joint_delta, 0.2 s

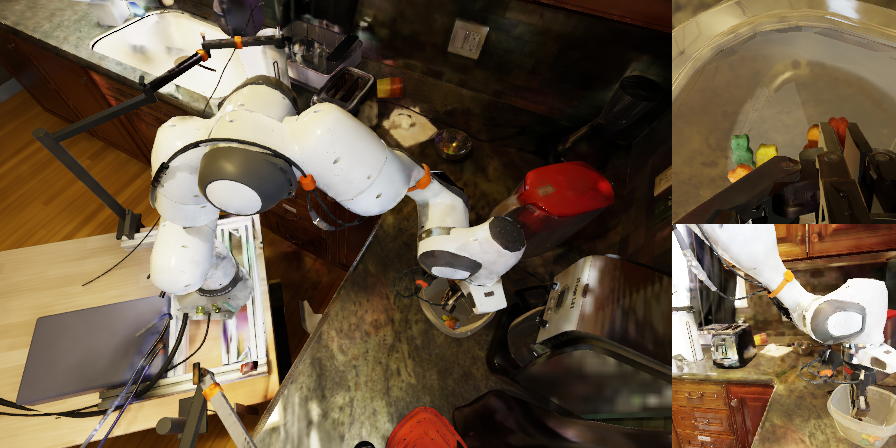R joints -10 20 -9 -116 3 136 25, 569 -190 231, -2 0 -100, 71 70 -1, 10. Camera 229 -403 1067, 11 51 -85, 98 -21 0

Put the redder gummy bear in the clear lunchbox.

R501490498489505511511490
